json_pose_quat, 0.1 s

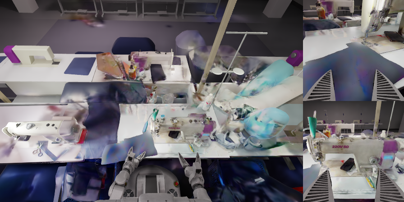R 356 -253 205, 93 1 -37, 0 -100 -2, 119. L 462 107 21, 83 -28 -49, -33 -95 0, 104. Camera -69 35 1279, 65 -3 -76, -1 -100 2
{"right": {"position": [0.356, -0.253, 0.205], "rotation": [0.009, -0.827, 0.004, -0.562], "gripper": 0.119}, "left": {"position": [0.462, 0.107, 0.021], "rotation": [0.084, 0.850, -0.142, 0.500], "gripper": 0.104}}

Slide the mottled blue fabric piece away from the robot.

{"left": {"position": [0.466, 0.110, 0.016], "rotation": [0.082, 0.854, -0.141, 0.494]}}
